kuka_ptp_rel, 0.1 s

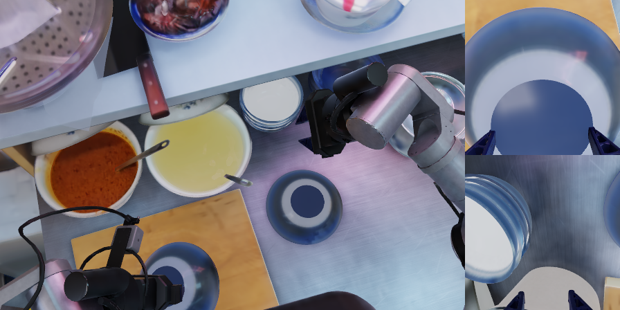R joints -48 -52 20 -97 -63 86 38, 486 -211 170, 35 17 -92, -94 7 -34, 34. L joints -41 76 -37 -141 79 71 34, 261 121 162, 14 -39 -91, -30 -89 34, 69. Camera 124 31 1084, 36 -10 -93, -26 -96 0

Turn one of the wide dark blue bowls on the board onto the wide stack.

R: PTP_REL {A1 3.62, A2 -1.77, A3 -3.31, A4 -3.20, A5 -2.68, A6 -0.74, A7 0.45}
R: GRIP(35.8)
L: PTP_REL {A1 0.81, A2 -0.88, A3 2.28, A4 0.41, A5 1.72, A6 -0.70, A7 0.04}
L: GRIP(43.4)
